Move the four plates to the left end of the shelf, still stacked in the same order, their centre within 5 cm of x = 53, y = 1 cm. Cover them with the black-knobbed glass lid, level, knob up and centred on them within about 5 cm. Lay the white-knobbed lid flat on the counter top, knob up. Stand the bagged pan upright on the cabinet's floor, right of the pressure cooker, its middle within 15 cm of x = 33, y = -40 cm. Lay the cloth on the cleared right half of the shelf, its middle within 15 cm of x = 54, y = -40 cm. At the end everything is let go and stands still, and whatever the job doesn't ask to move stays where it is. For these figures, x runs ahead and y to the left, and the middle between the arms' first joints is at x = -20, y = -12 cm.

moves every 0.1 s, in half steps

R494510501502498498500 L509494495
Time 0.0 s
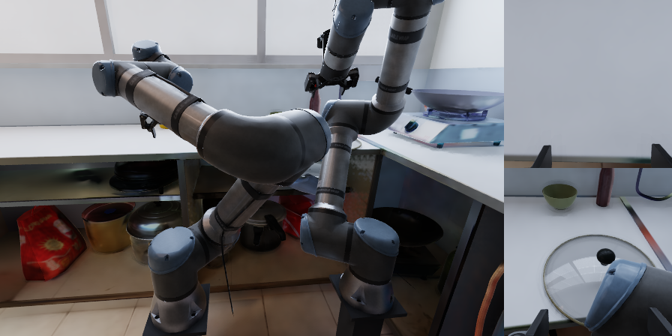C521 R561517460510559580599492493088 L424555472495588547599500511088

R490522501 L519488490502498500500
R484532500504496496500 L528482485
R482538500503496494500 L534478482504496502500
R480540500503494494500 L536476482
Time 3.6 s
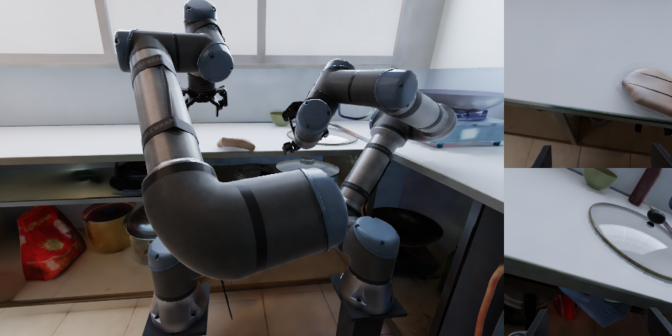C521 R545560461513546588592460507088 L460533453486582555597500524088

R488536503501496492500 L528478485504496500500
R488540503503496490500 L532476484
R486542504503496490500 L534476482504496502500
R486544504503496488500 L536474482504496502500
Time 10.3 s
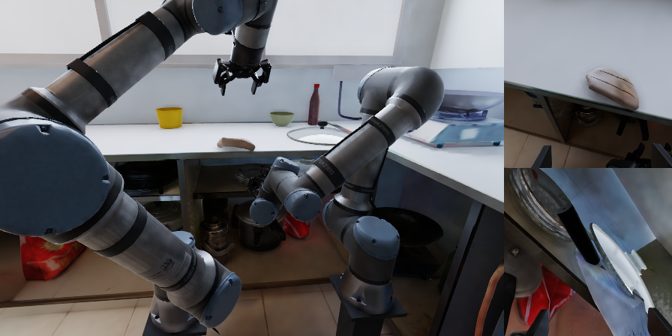C521 R528607477527521594562421500088 L489515437478576561594500534088

R483510544515512492500
R483508542513510492500
R483508542513510492495
R483508542513512492495
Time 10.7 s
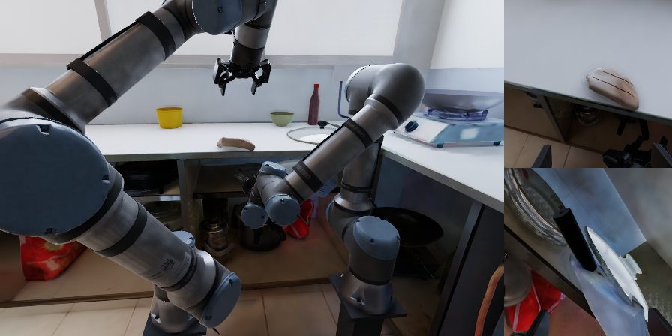C521 R526609482532514594559419492088 L489515437478576561594500534088

R483510544513512492495
R483510544513512490490
R483510544513512490500
R485508542513512490500
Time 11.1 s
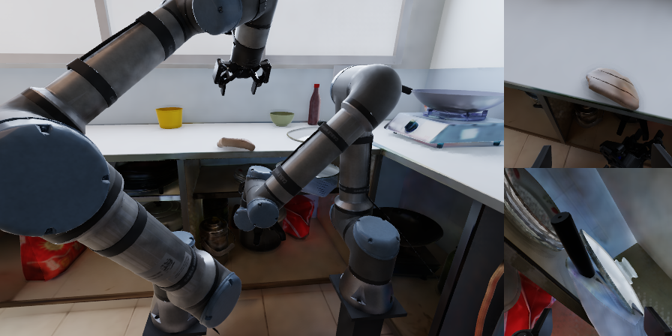C521 R524610487537508593555418485081 L489515437478576561594500534088

R483508542513512490492
R483508542513512490500
R483510544513512490500
R483510544513512490500
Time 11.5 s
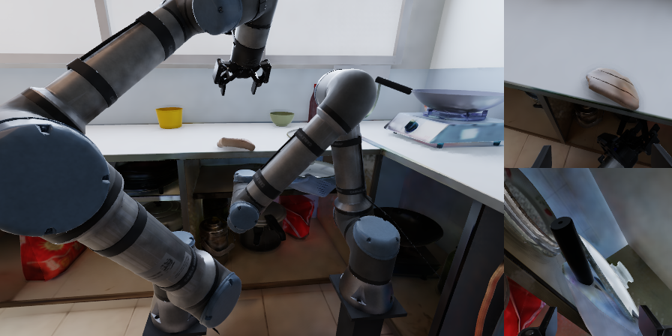C521 R522611492542501591551417478075 L489515437478576561594500534088

R483510544513512490500
R483510542511510491500
R483508542511510491487
R483508542511512491487
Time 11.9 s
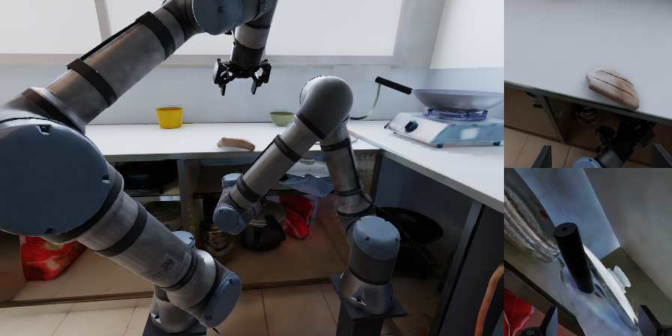C521 R521612496546496589547416472075 L489515437478576561594500534088

R483508542511512491487
R483508542511512491490
R484508540511512491500
R486508538511510491500
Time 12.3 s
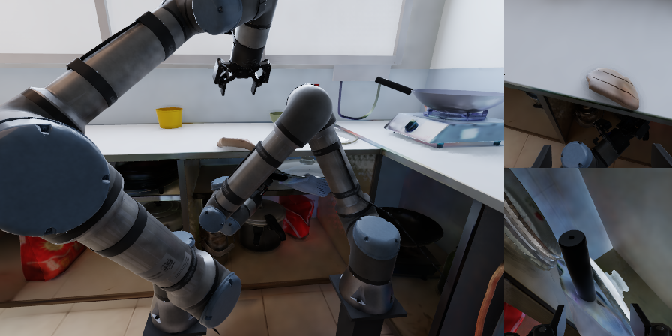C521 R518613501550490586542416466062 L489515437478576561594500534088

R488508532509510491500
R489506529509508491488
R489506525507508493488
R491504523507508493488
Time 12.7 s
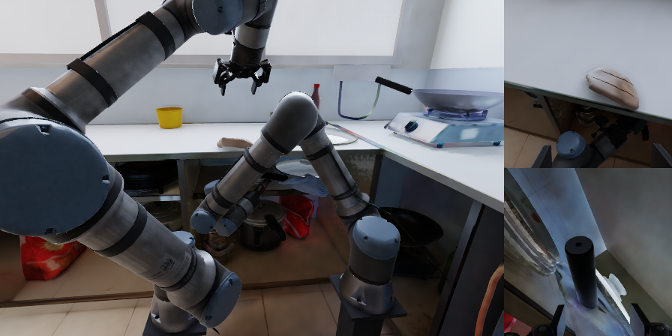C521 R517614505553484583537416461056 L489515437478576561594500534088

R491504523505506493490
R492504521506506495500
R492504519504506496500
R494502517504504496500
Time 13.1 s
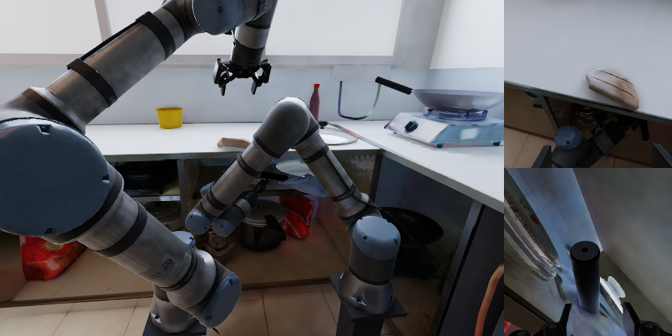C521 R516615508555481582534416458049 L489515437478576561594500534088

R494502515504504496500
R496502515504504496500
R495502513504504496500
R495502511
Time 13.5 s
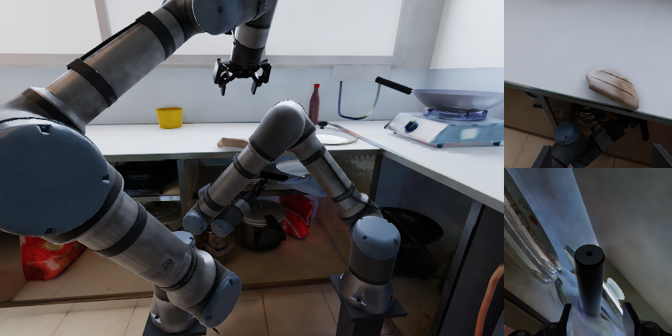C521 R515615510555479581532416456049 L489515437478576561594500534088

R495500511
R497500508502504498500
R497500508
R497500508
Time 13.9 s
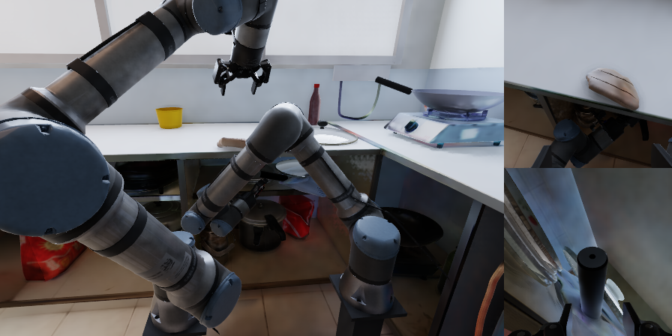C521 R515616511556478580531416455049 L489515437478576561594500534088

R497500508502502498500
R497500508
R497500508504502498500
R497500508
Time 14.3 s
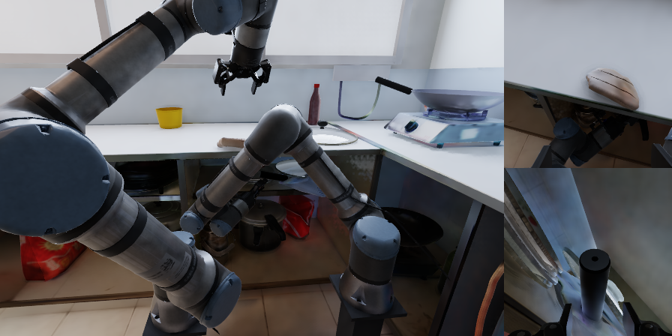C521 R515616512557477579530416454049 L489515437478576561594500534088

R497502508
R497502508502502498500
R497500506
R497500506
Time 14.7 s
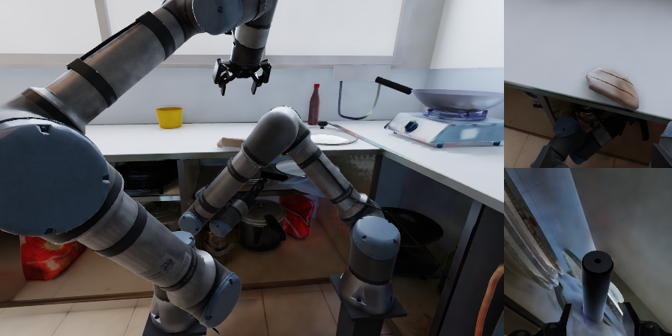C521 R514616512557476579529416453049 L489515437478576561594500534088

R498500504
hold
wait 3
R503494510
R508490519
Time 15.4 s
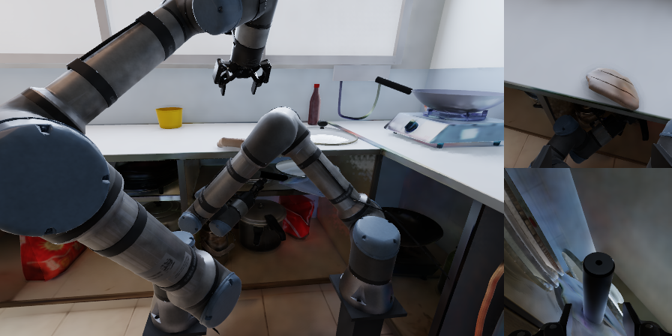C521 R514616513557475578528416453049 L489515437478576561594500534088

R513488527
R514486531
R514486531
R514488531
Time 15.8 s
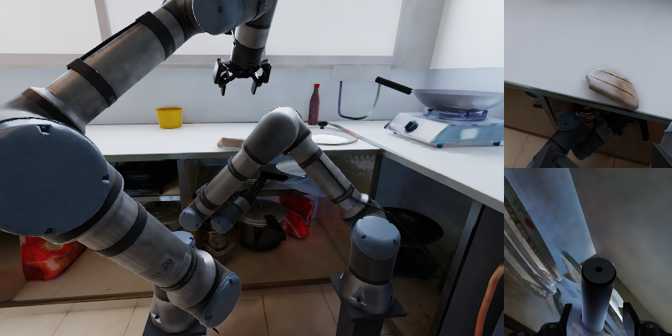C521 R516614517557475578528416453049 L489515437478576561594500534088

R511490527
R511492523
R510492521
R510492519
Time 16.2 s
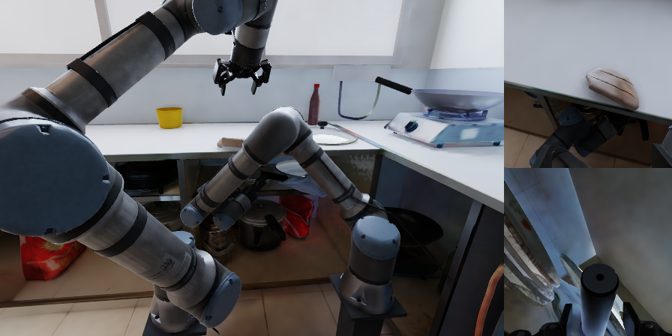C521 R517613519557475578528416453049 L489515437478576561594500534088

R508492519
R508494517
R506494515
R506494513
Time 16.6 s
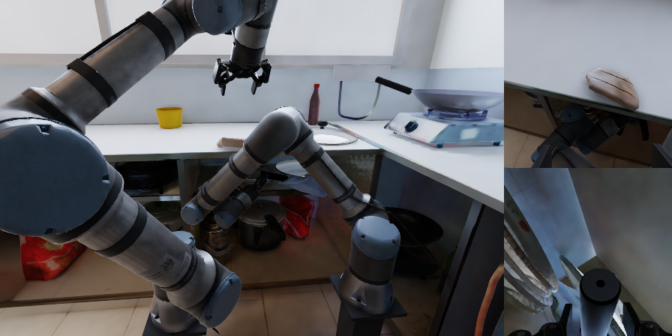C521 R518612522557475578528416453049 L489515437478576561594500534088

R506496513
R505496511
R505496511
R503496510
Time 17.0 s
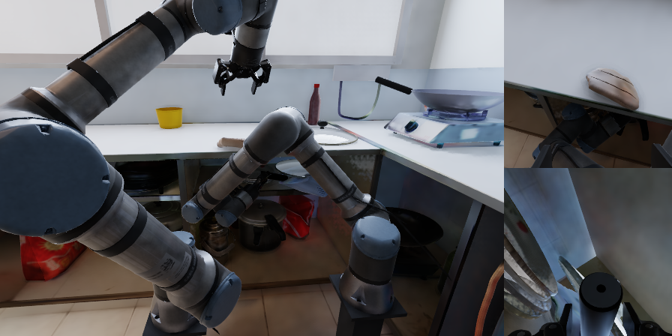C521 R519612523557475578528416453049 L489515437478576561594500534088

R503496508
R503498508
R503498508
R503498508
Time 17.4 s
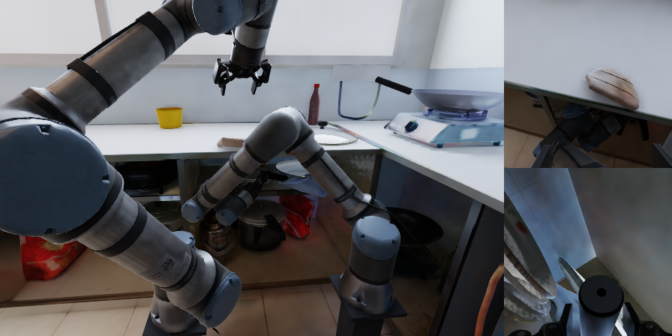C521 R519611524557475578528416453049 L489515437478576561594500534088

R503498508
R503498508
R503498506
R503498506
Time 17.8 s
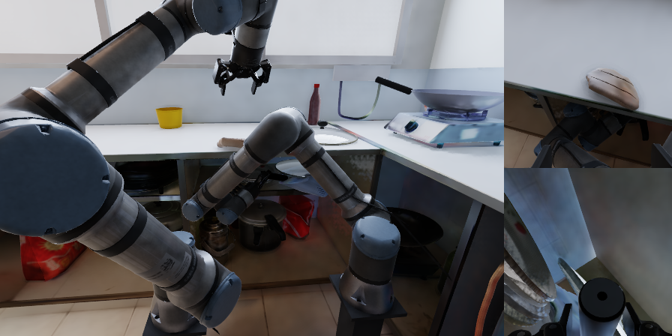C521 R520611525557475578528416453049 L489515437478576561594500534088

R503498506
R503498506
R503498506500500500460
R502498504500500500460
